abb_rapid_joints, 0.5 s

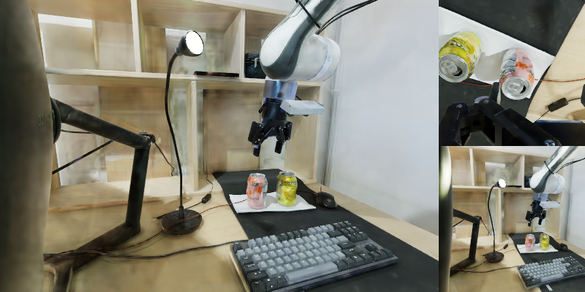R joints -5 23 18 -105 -7 138 -7, 675 142 216, 18 7 -98, -36 93 0, 88. Camera 123 383 339, 97 -16 -16, -16 -99 0
MoveAbsJ [-5.2,23.3,18.2,-104.8,-7.1,138.3,-6.8], vmax, fine, tool0;
g_MoveTo 88.2;

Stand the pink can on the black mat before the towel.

MoveAbsJ [-5.4,33.3,17.8,-94.8,-8.9,138.4,-12.7], vmax, fine, tool0;
